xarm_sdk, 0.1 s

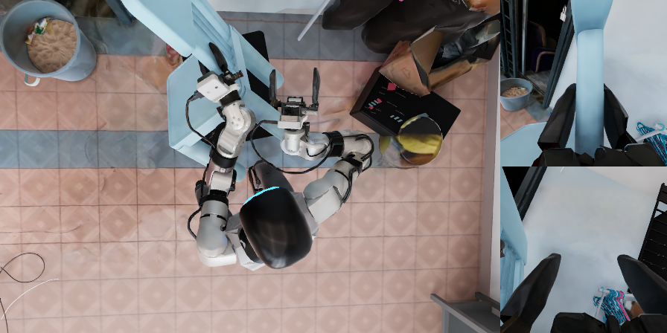R 293 -184 1067, 81 -26 53, -47 -82 32, 82. L 418 -34 1024, 100 2 -8, 5 -90 43, 26. Camera 214 33 1801, -8 -6 -99, -41 -91 9
right.set_servo_cartesian([293.3, -184.3, 1067.1, 31.4, -51.7, 124.6])
right.set_gripper_position(838)
left.set_servo_cartesian([418.0, -34.2, 1023.5, 100.5, -64.3, 81.6])
left.set_gripper_position(265)

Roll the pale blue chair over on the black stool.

right.set_servo_cartesian([275.9, -168.8, 1039.0, 32.0, -49.4, 124.2])
right.set_gripper_position(850)
left.set_servo_cartesian([427.1, -15.8, 1028.3, 98.4, -64.8, 87.4])
left.set_gripper_position(0)
